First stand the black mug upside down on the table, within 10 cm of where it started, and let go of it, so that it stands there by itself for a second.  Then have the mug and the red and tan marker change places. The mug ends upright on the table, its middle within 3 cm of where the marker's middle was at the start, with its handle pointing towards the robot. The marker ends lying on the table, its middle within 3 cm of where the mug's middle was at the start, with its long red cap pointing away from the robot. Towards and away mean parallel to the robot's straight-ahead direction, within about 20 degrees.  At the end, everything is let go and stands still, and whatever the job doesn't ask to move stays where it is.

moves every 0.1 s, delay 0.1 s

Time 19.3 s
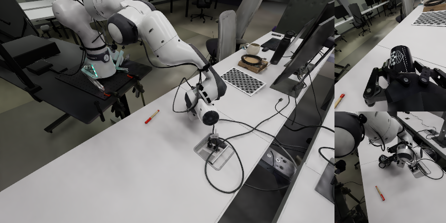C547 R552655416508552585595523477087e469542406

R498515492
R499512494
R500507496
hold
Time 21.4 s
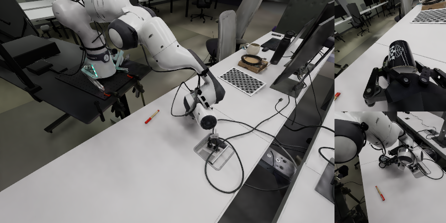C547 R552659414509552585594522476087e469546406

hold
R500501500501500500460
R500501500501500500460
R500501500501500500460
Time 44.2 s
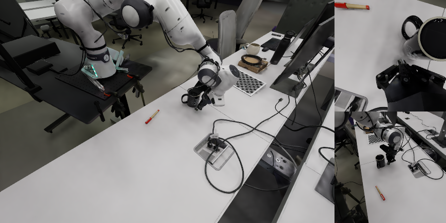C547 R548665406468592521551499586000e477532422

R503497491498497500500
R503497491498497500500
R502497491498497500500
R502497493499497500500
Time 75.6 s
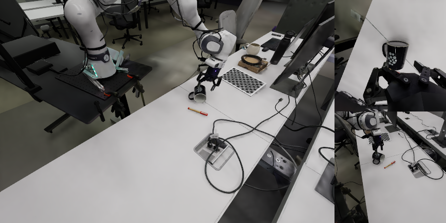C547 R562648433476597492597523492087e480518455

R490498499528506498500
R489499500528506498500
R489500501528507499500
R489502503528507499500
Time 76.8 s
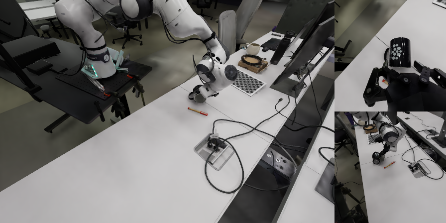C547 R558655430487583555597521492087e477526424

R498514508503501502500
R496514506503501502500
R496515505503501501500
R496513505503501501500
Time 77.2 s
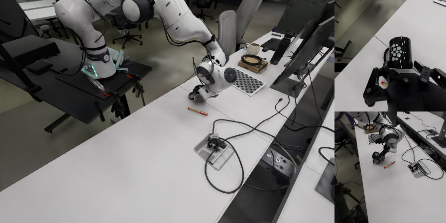C547 R558657431486582555597522492087e478528424

R497510504
R497508504
R498506504
R498506504
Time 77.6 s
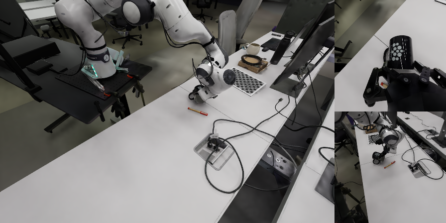C547 R558659431486582556597522492087e478529424

R498506504
R497506503
R497504501
R497502500
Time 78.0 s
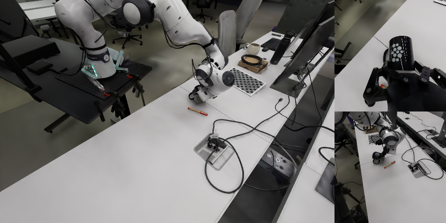C547 R557660432487580558597522491087e478530424

R499500499
hold
hold
hold
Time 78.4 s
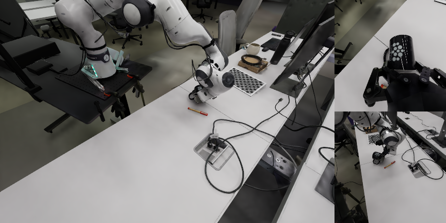C547 R557660432486580558597522492087e478531424

hold
hold
hold
hold
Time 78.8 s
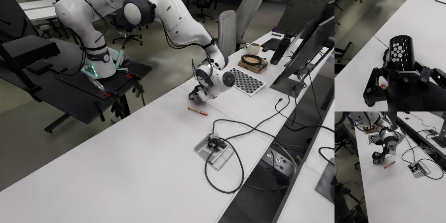C547 R557660432486581557597523492087e478531424

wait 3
R499500500500500500460
R499500500500500500460
R499500500500500500460
R499500500500500500460
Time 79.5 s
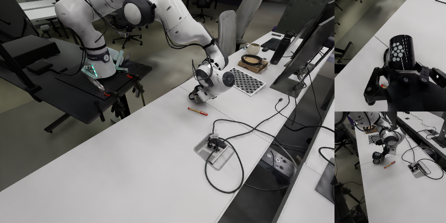C547 R557660432486581557597523492083e478531424

R499500500500500500460
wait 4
R497492499498501502490
R495484498495502503490
R487474493488505507490
R479464489482508510490
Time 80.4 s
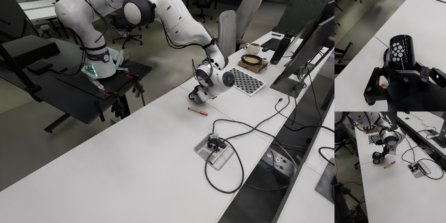C547 R556660431486582556596524489083e478528426

R470461485477509512490
R462461483475509512490
R454466481475509512490
R448471479476509512490
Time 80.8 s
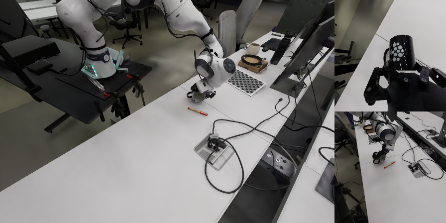C547 R550652426480590539591532474083e477517432

R457477484482507509490
R457480483483507508490
R457481482482507508490
R461482482483506507490
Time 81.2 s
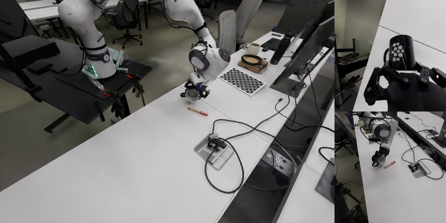C547 R539649421473593527586535463083e475508438

R460481483483506507490
R459481482483506507490
R461481483484506507490
R459482482483506507490
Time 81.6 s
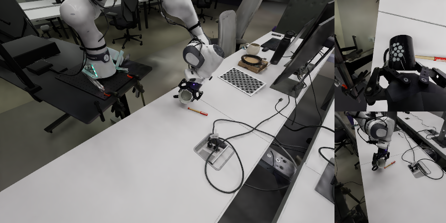C547 R525648414465593513578536449083e474502444

R458482481482506507490
R461483482483505506490
R461484482483505506490
R460484482483505507490
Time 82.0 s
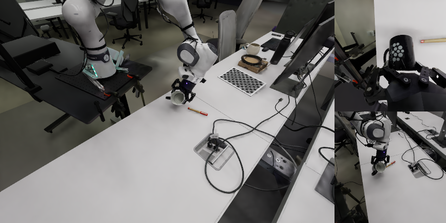C547 R513646408457590501571534438083e472499449

R464485483484505506490
R463486482483505507490
R462487481482505507490
R468488484484504506490
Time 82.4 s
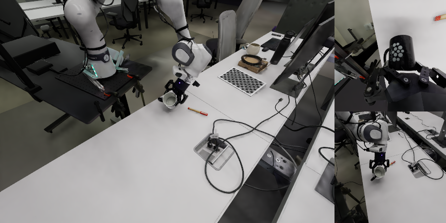C547 R502645403450586492564530429083e472498454

R467490483483505507490
R465492481481506508490
R473494484484504507490
R472496483482504509490
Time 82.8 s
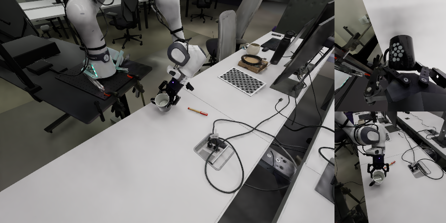C547 R490643398442579482555522419083e472499459

R472497482480505510490
R472498482478506512490
R473499482476507513490
R483498486482504511490
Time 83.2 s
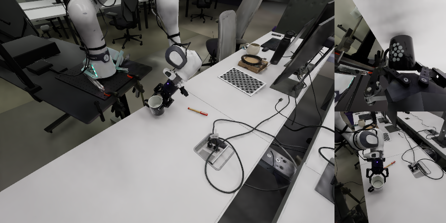C547 R481644395434571475547513413083e474503464

R492499487484503510490
R498499488484502509490
R503502490488501507490
R506505491492499505490
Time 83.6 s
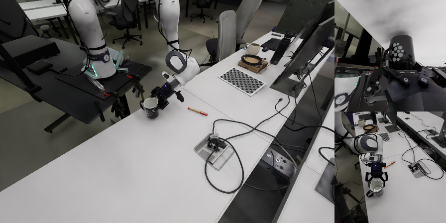C547 R475646393426560470539503408083e477511468

R508505492495498504490
R508505494497498503490
R507505497498498502490
R507503498
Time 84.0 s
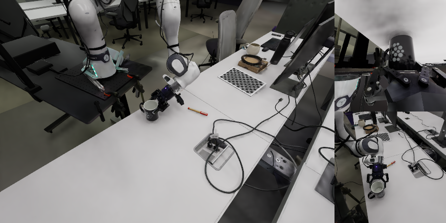C547 R475648391425557467540500408083e478515469

R507504500
R507505500
R507506500
R507507500
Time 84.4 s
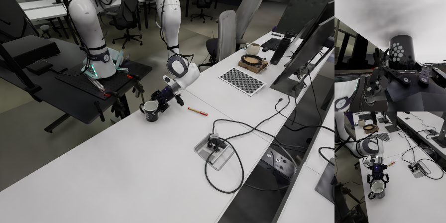C547 R475650391425556466541500409083e478517469

R507505499
R507504499
R507503499
R507503499
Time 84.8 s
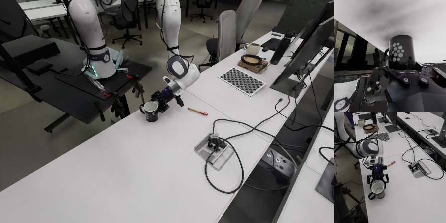C547 R475650391424556466541500409083e479518470

R507503499
R507503499
R505503500
R503503500
R502503500
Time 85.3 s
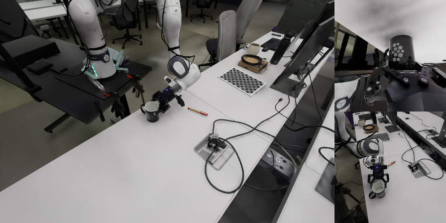C547 R477650391424556466541500409083e479518469

R501503500
R501503500
R501503500
R500501500500500500514
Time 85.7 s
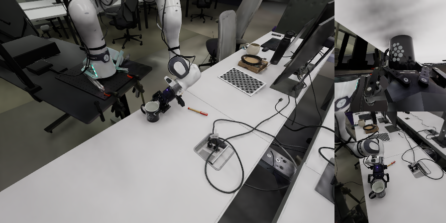C547 R477650391424556466541500409083e479518469

R499500501
hold
hold
R502491501
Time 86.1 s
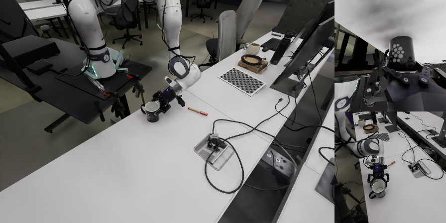C547 R477651391424556466541500409087e479519469

R506484503
R513472506
R518461510
R527447515
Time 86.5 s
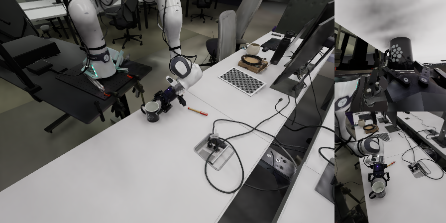C547 R480649392424556466541500409087e479517469

R533437520
R525448518
R513464514
R500479508
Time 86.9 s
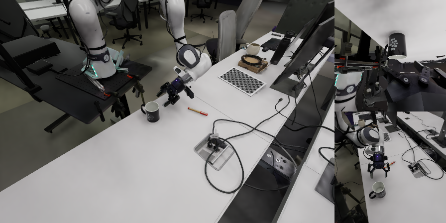C547 R491636396425557466541499409087e476512470

R493488503
R491491502
R493492503
R495493503
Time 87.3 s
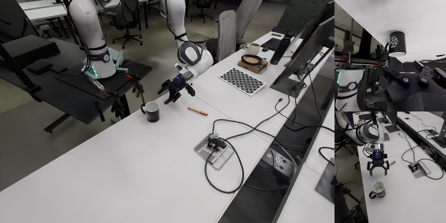C547 R490634396424556466540500408087e476510470

R497495504
R499496503
R500498502
hold
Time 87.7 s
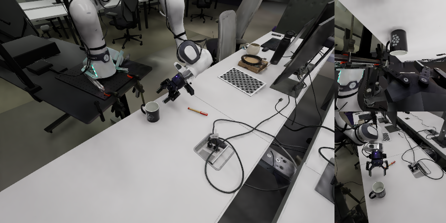C547 R489633397424555466541500409087e475509472

hold
hold
R500502499
R500502499
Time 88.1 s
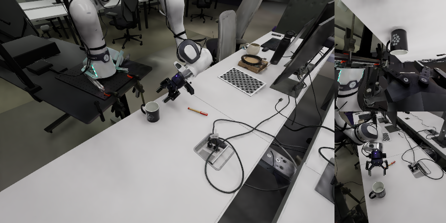C547 R489632397424556466541500409087e475508472

R501502499
R501502499
R501502499
R501502499
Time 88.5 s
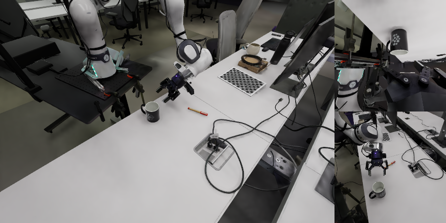C547 R489632397424556466541500409087e475508472

R501502499
R501502499
R501502499
R501502499
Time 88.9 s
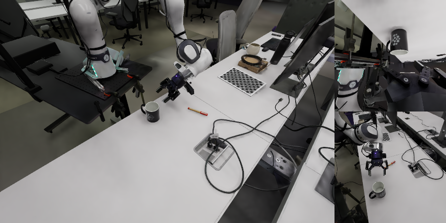C547 R489632397424556466541500409087e475508471

R501502499
R501502499
hold
hold
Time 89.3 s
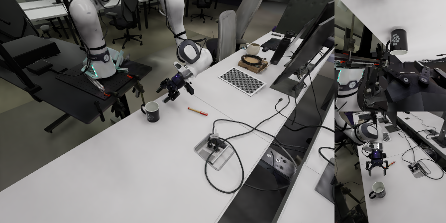C547 R489632397424556466541500409087e475508471

hold
hold
hold
hold
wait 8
done
